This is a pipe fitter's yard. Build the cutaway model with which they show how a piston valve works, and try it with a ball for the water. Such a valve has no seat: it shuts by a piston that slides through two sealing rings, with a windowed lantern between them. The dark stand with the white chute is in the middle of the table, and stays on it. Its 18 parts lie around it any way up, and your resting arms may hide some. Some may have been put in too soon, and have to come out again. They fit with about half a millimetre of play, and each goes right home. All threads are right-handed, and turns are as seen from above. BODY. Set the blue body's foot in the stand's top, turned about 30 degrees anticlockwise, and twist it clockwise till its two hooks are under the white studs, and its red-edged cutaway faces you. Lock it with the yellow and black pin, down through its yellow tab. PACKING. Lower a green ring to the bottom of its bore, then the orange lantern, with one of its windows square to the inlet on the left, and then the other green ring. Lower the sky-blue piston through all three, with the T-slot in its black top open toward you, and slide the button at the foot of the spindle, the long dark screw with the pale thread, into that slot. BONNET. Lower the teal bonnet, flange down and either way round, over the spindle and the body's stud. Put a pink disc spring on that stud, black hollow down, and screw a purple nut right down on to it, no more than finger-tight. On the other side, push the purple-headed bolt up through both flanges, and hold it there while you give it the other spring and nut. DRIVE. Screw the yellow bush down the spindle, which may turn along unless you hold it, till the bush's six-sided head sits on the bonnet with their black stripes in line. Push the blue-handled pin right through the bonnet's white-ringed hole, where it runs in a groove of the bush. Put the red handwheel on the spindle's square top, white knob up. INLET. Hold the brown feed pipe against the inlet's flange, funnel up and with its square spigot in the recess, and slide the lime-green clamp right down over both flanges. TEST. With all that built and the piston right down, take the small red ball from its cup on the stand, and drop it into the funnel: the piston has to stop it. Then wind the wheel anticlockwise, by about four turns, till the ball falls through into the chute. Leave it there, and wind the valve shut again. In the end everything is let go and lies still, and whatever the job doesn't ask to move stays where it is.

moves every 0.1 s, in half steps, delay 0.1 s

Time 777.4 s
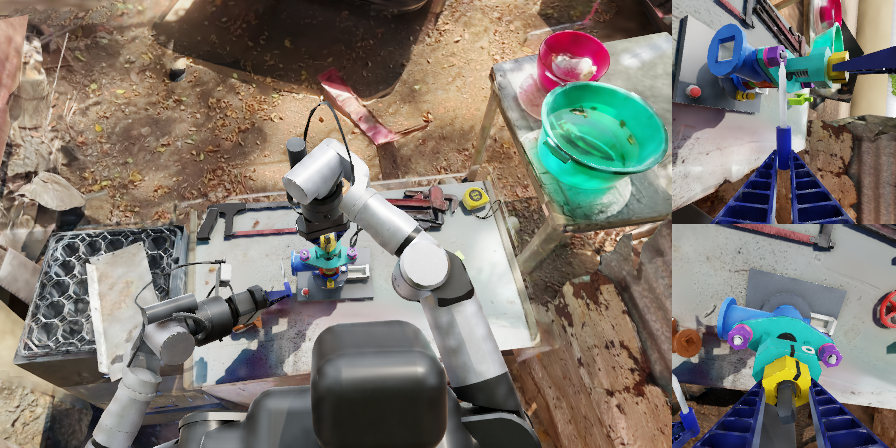C564 R484739355500600500599500510038e526672312 L463744326573548549548413514013e386721235

R500502500500598500490
R500500498500596500490
R500500498500594500490
R500502500498596500490
R500502500498596500490
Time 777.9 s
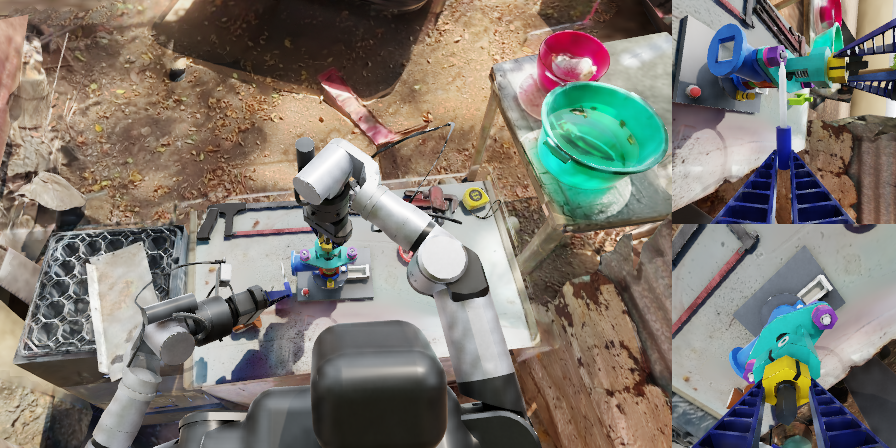C564 R484739355500600499567500426038e533671314 L463744326573548549548413514013e386721235

R500502498500596500490e536488507
R500502498500596500490e536488507
R500500498500594498490
R500500500500596500490
R500500500500596500490
